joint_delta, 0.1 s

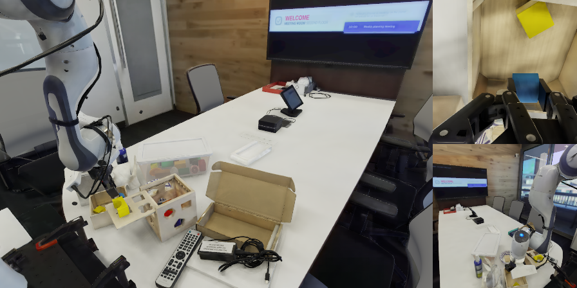R joints 23 42 4 -129 -85 167 128, 395 251 64, 19 -9 -98, 35 94 -2, 30. Camera 75 -490 636, 69 56 -45, 62 -78 -2

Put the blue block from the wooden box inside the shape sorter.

R433345535379622491304470
